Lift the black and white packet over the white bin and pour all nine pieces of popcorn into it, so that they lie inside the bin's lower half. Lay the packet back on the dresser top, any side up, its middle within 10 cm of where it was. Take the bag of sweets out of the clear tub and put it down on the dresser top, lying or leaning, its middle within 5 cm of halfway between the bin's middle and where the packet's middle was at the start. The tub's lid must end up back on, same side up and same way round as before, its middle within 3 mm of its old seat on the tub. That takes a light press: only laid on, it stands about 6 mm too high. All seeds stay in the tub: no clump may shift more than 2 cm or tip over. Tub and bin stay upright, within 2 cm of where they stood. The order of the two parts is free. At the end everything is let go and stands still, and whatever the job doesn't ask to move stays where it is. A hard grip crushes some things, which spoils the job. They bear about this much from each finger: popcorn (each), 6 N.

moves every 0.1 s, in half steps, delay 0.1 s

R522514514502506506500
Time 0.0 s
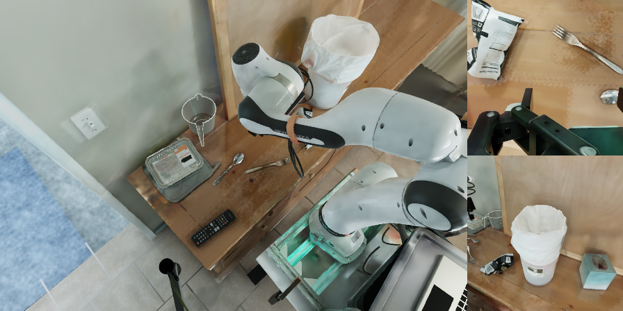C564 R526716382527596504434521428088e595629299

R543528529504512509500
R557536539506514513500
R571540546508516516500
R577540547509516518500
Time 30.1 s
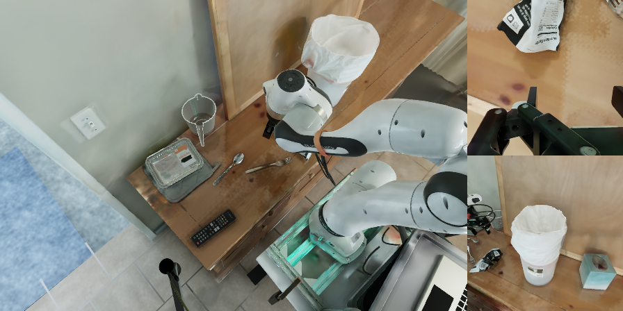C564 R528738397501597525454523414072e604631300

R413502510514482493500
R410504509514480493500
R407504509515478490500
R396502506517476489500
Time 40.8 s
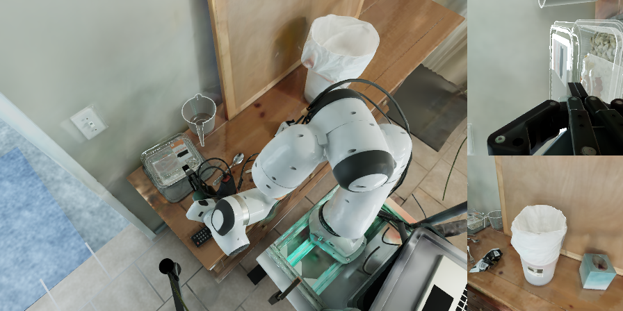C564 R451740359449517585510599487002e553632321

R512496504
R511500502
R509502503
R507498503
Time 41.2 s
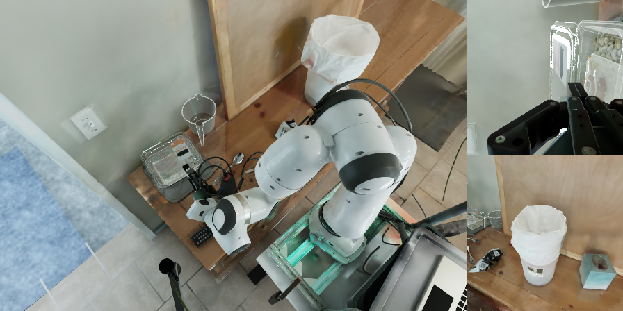C564 R452740359449517584511599486002e556631320

R505496504
R504496502
hold
hold
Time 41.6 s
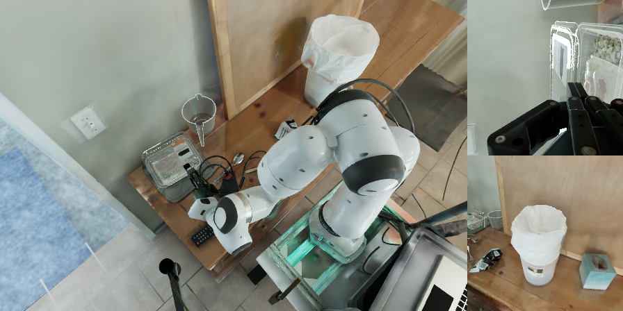C564 R453739359449517584511598486002e557631319

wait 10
R496502498
R496502498
R496502498
R496502498
R509498470500502500498
R520492443497504499498
R529486421496506498498
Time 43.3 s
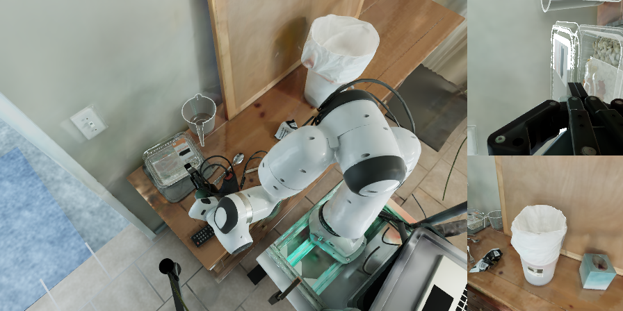C564 R454740357450519585511598484002e558631318

R535480407499508498498
R537474408502510499498
R541474413506512498498
R552480422506516498498
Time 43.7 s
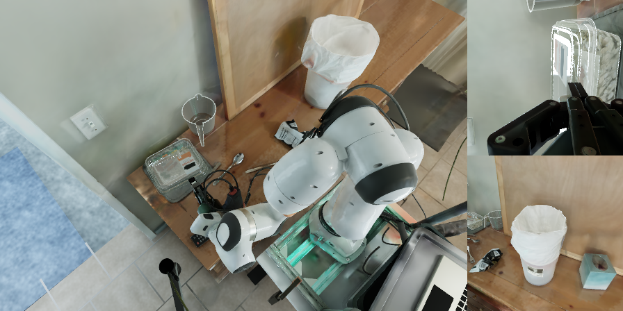C564 R459740343454524586511597479002e559630313

R563486432506522498498
R568490440506524498498
R577496454506528498498
R584502464506532498498
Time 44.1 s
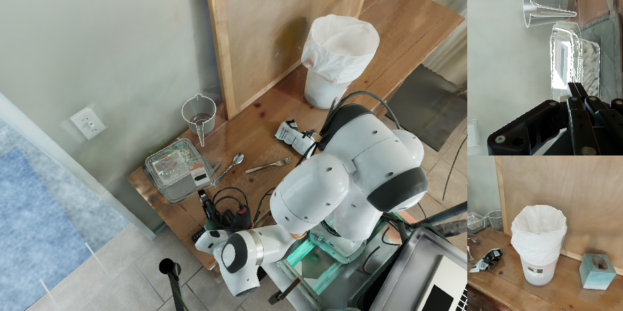C564 R469740333464524590509597478002e559630310

R587506471506534498498
R592508475504534499498
R594510479506536501498
R595508480504536502498
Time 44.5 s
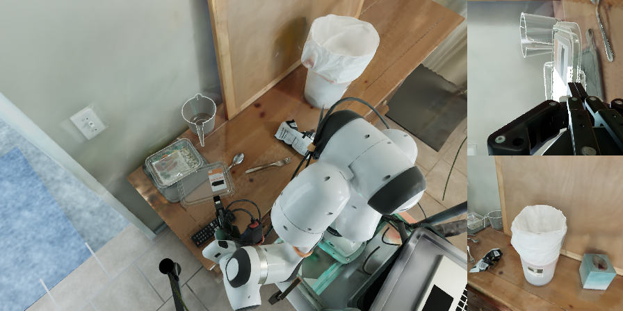C564 R483742329480524595507597476002e556631309

R595508480507536503498
R597506479507536503498
R595506480507534503498
R597504479506534501498
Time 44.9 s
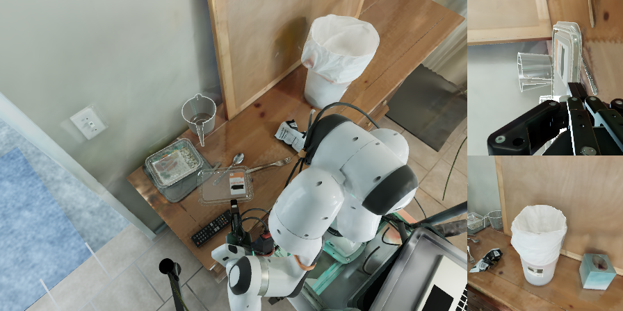C564 R497746327497525597502597475002e553633308

R597504479506536501498
R597500479508534502498
R594506479508534502498
R594512479510534501498
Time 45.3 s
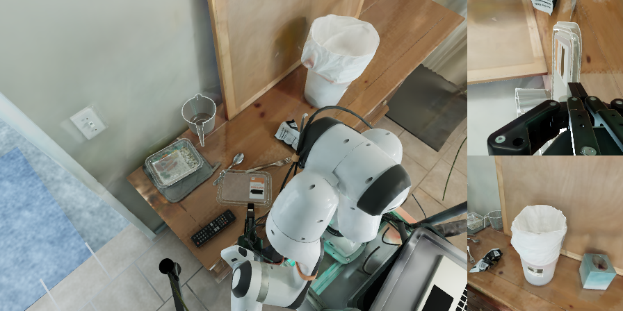C564 R512749324514526596497597475002e550634308

R584512482510530501498
R565532486513524498498
R547548491515518497498
R530546495515514497498
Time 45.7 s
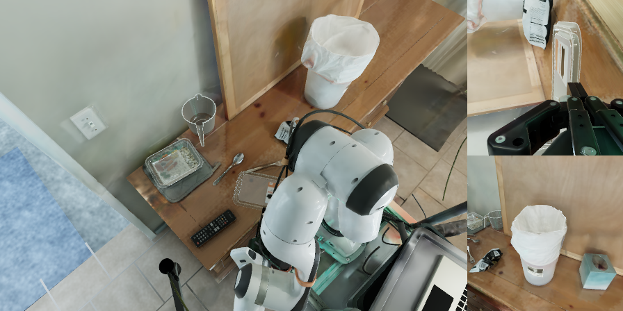C564 R522754322525525594494597476002e543638309

R519550497517510496498
R508544497517506496498
R499538498515502497498
R491526501513498498498
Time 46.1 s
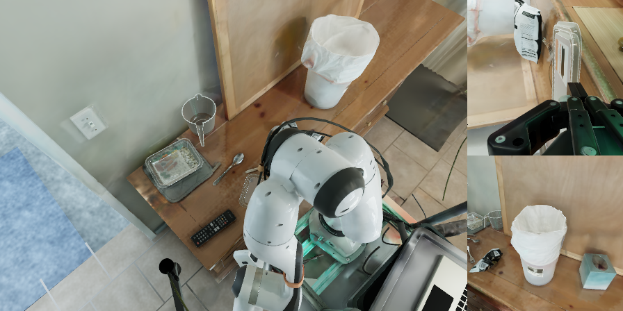C564 R526763321531522592494598479002e533645310

R489520502513496498498
R488512503513496498498
R488508503512496499498
R488512503509496499498
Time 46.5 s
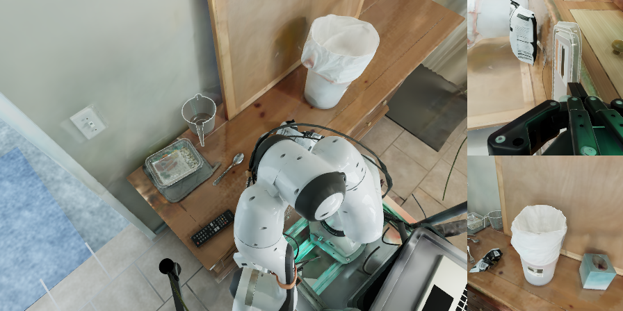C564 R526767321532519593495598482002e527650309

R488514503507494500498
R488518503507494500498
R488520503506494498498
R488516501504496499498
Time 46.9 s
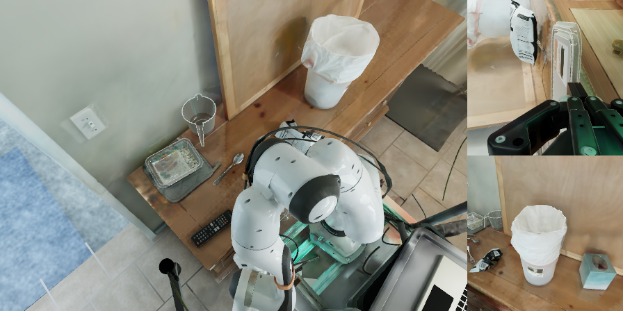C564 R526768321532517593495599484002e525652309

R488512501504496499498
R488510501
R488508501
R488506501
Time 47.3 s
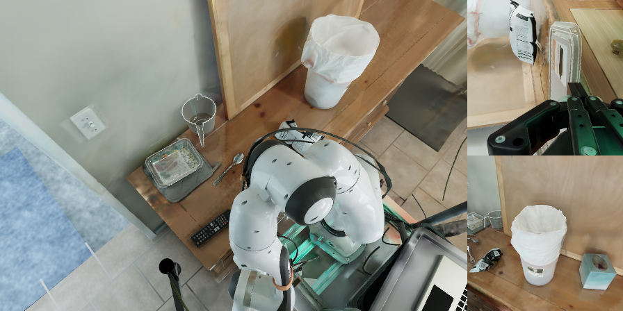C564 R526769321532517593495599484002e524653309

R488506501
R488506501
R491504501
R494500499
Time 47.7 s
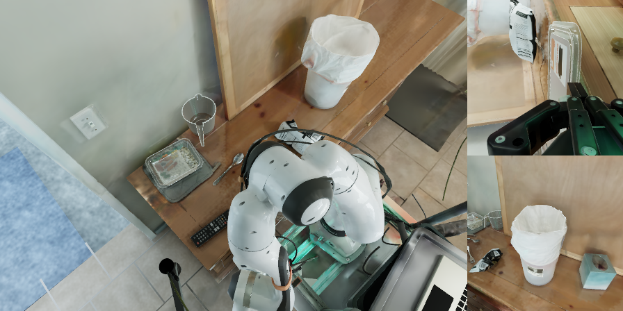C564 R525770321531516594495599485002e523654309

R497498499
R500496500
hold
hold
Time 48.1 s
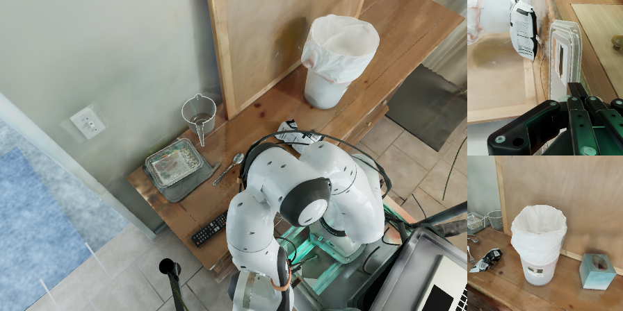C564 R525770321530515594496599486002e522655308

hold
R500498500498500501520
R500498500498500501520
R500498500498500501518
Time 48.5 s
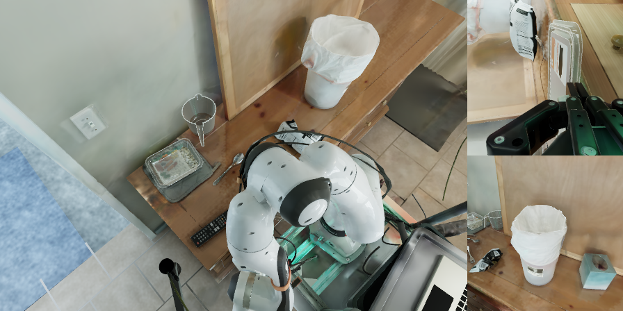C564 R524770321530515594495599485013e522655308

R501496502500500500508
R502494503
R502494503
R502494503
R502494503
R502494503
R502494503
R502494503
R502494503
